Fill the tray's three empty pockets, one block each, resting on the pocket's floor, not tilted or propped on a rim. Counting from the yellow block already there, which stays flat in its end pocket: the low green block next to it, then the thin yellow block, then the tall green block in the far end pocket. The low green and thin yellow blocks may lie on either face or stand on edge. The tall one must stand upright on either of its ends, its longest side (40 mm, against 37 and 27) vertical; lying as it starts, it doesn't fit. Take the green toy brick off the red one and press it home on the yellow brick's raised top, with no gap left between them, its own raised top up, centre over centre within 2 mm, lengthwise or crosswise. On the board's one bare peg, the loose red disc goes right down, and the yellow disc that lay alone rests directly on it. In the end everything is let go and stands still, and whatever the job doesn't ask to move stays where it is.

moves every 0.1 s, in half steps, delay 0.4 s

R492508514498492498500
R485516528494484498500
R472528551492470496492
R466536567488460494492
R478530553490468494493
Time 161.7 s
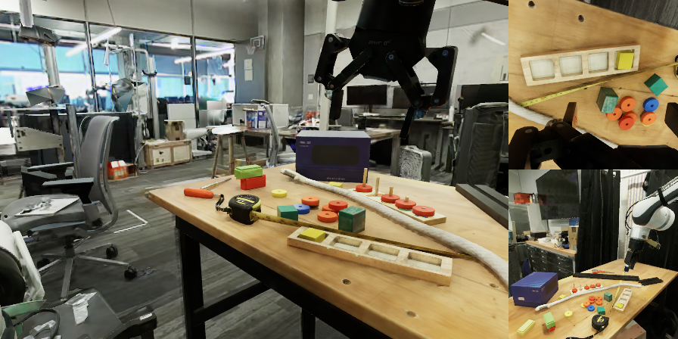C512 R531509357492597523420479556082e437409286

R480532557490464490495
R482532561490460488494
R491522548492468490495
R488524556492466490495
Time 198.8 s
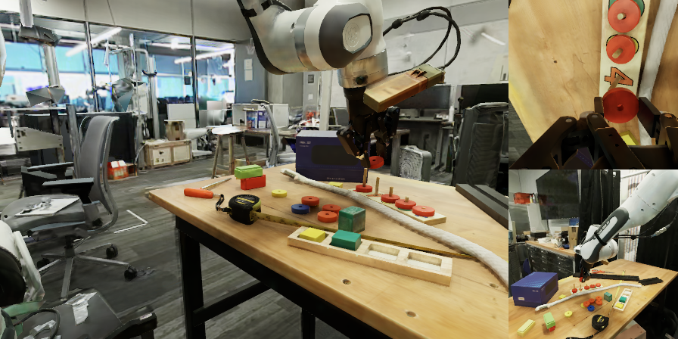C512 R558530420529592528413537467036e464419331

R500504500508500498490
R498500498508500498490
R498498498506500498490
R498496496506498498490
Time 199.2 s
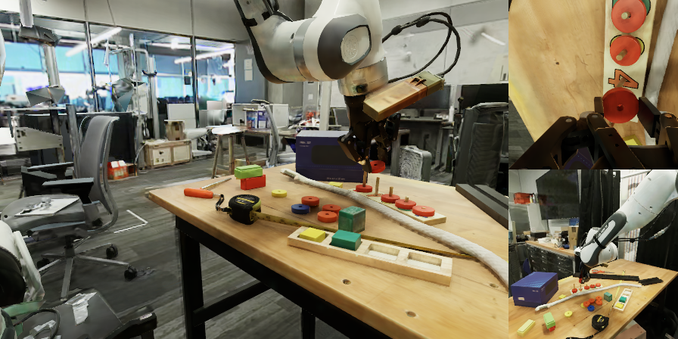C512 R559533421531591529413539469036e466421333

R498496496506498498490
R498498496
R496498494
R496496496
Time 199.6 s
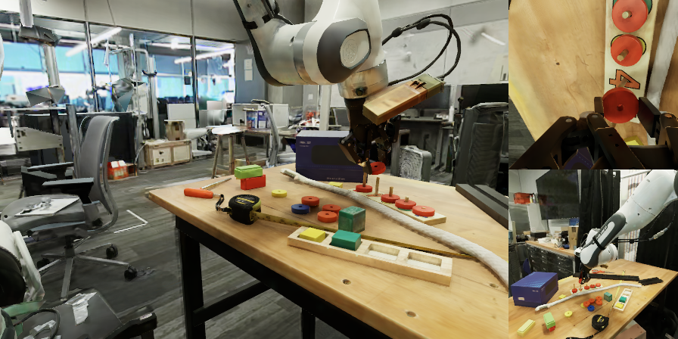C512 R560534422531590530413540470036e466421333

R494494498
R494492498
R496494498
R498496498
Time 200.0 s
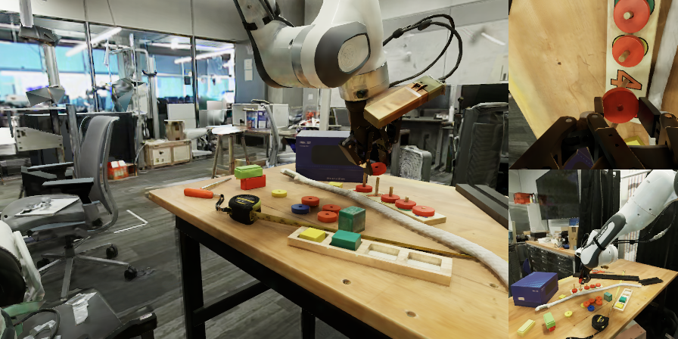C512 R560534421532589532414541471036e466421333

hold
hold
hold
hold
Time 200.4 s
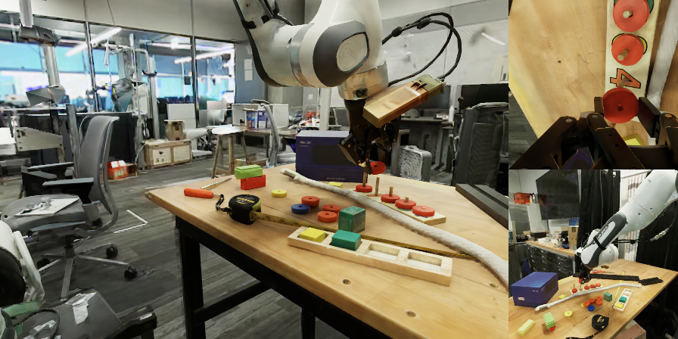C512 R559533421532589533414542470036e466421332

R502510502
R502516502
R504520504
R506524506
R508526510
R510526512
R512526512
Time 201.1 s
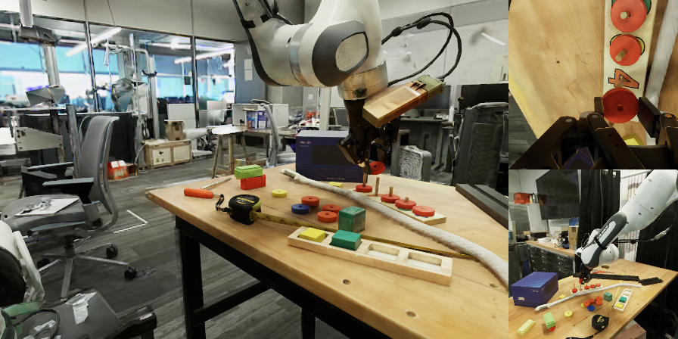C512 R559534421531589533414541470036e466421332

R514520512
R514514512
R514510512
R514508512
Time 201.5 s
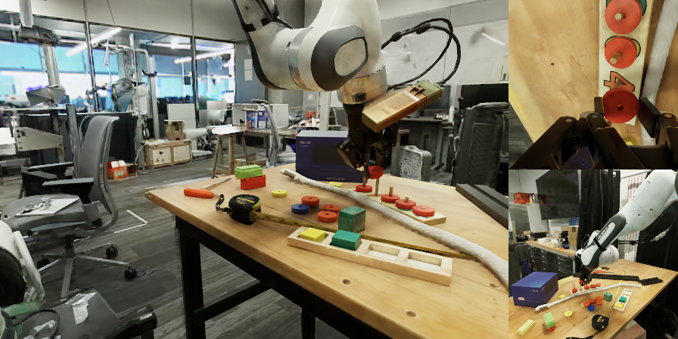C512 R558536421531590532414540470036e467421333

R512508514
R512508514
R512508512
R510506510
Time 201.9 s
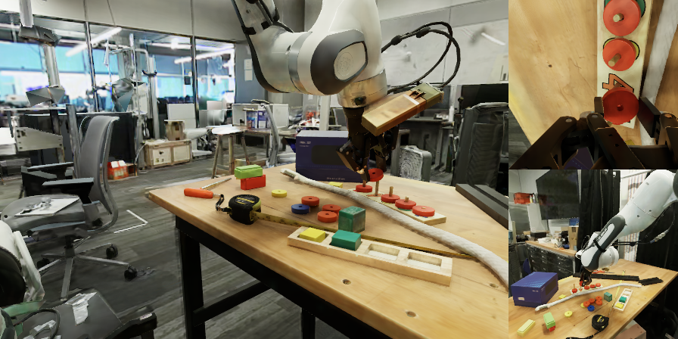C512 R558537420531590532414540470036e467422333

R508504508
R506500504
hold
hold
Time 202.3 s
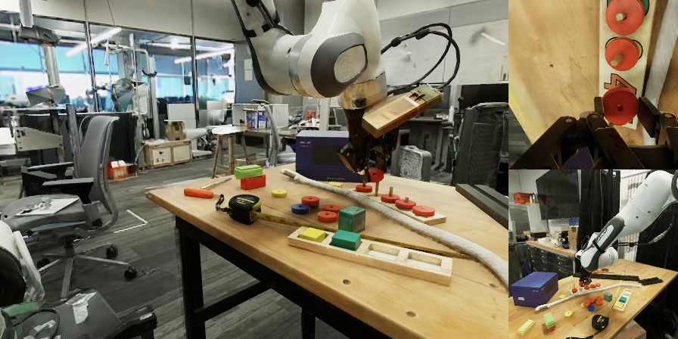C512 R559538421531589532414541470036e468422334

hold
R496498498
R496498498
R496498498
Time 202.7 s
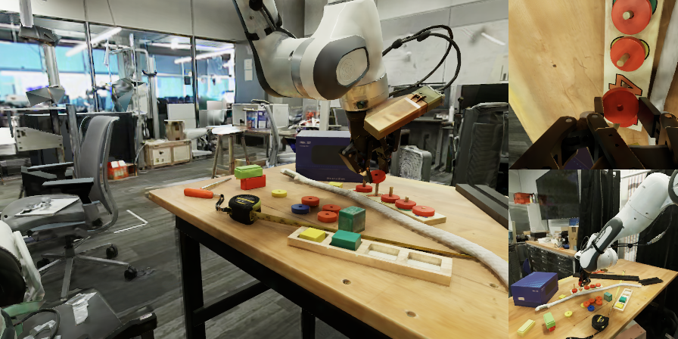C512 R560538422532589532414542470036e468423335

R496498498
R496498498
R496498498
R496498498
R496498498
R496498498
R496498498
R498498498
R498498498
R498500498
R500502498
R500502500
R502504500
R502504502
R504504502
R504504504
R506504506
R506506506
R508506508
R508506508
R508508508
R508508508
R508510508
R510510508
R510510506
R510510506
R510510506
R510510508
R508508506
R506506506
R502504504
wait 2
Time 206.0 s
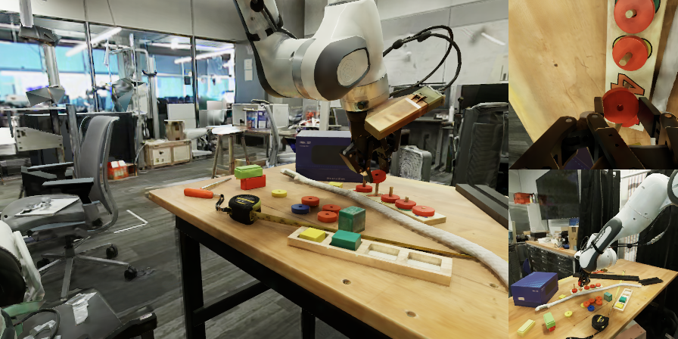C512 R561539423532589533414542470036e469423335

hold
hold
R498504498496500504490
R498506498492500508490
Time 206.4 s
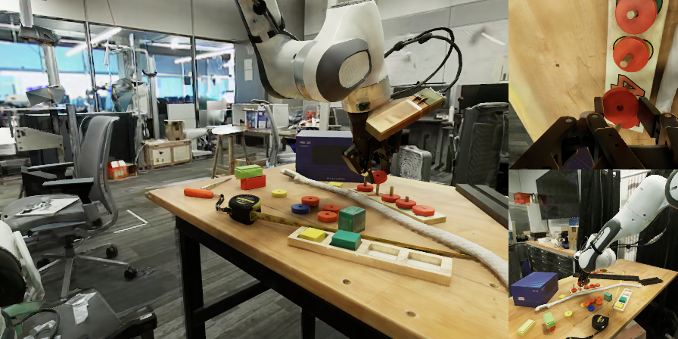C512 R562539424532589533414542471036e469424336

R498508498486500514490
R498510498481500517490
R500512498479500519490
R504514496477502519490
R504516496477502519490
R506518496475504517490
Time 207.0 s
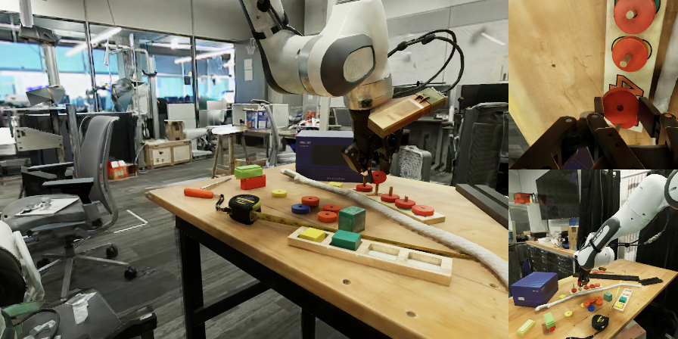C512 R561539424526592529412535468036e470425337

R506520496476504515490
R508520496478504513490
R508522496480504509490
R508522494482506507490
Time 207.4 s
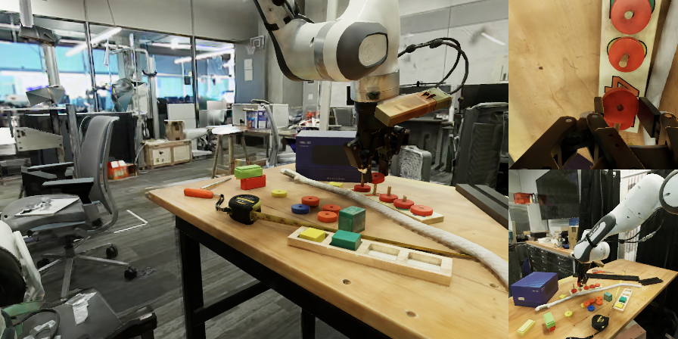C512 R560540424514597520409521464036e472427338

R508526494484506504490
R510528494484506504490
R512526494486506504490
R516516494486506502490
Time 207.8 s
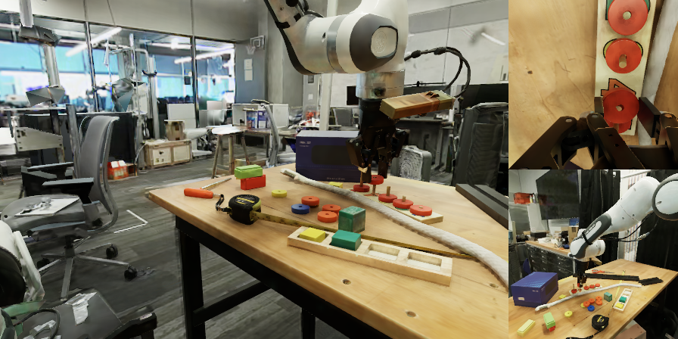C512 R560541424507599513408511462036e474430341

R516510494488506502490
R516508494488506502490
R518502493490504498490
R518498495492504496490
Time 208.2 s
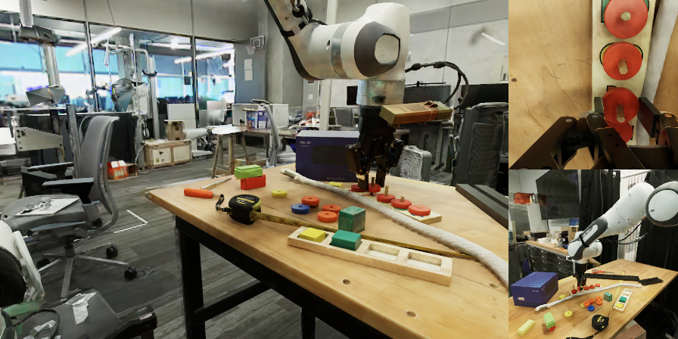C512 R559546424502600508408505461036e476433344

R516494494494506494490
R516494494494506494490
R516494492496506494490
R516494492496506494490
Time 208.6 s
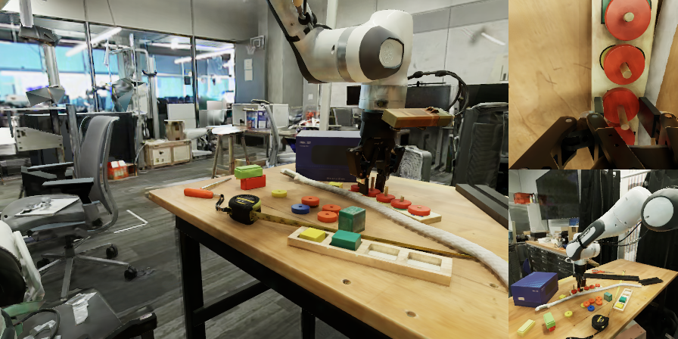C512 R559548424498600504408500461036e478436346

R514494494496504494490
R510494494
R506496496
hold
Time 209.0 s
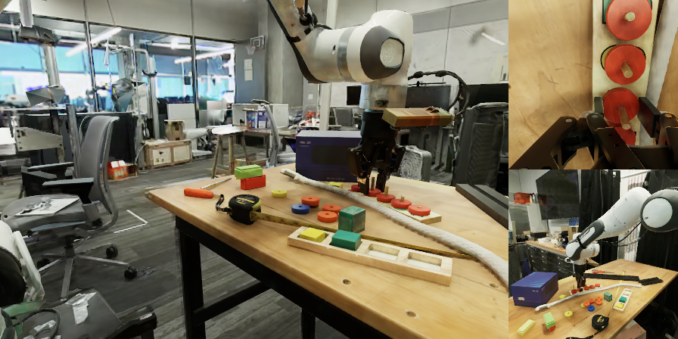C512 R559548424499600503407500462036e478437346

hold
hold
hold
hold
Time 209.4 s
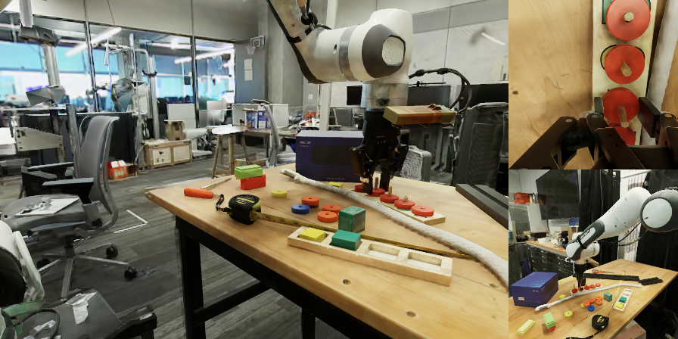C512 R561547423501600502407502463036e478437346

hold
hold
hold
hold
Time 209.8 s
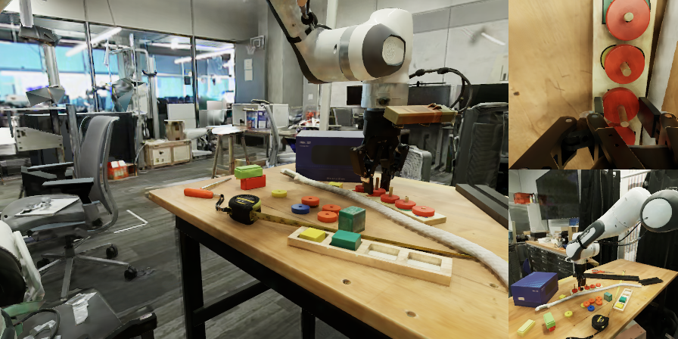C512 R561547423501600502407502463036e478437346

hold
R498500500500500500514
R498500500500500500510
R498500500500500500510
R498500500500500500505
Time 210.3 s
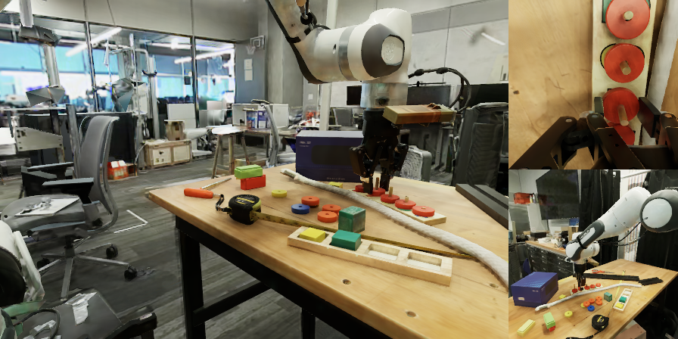C512 R561547423501600502407502463036e478437346

hold
hold
hold
hold
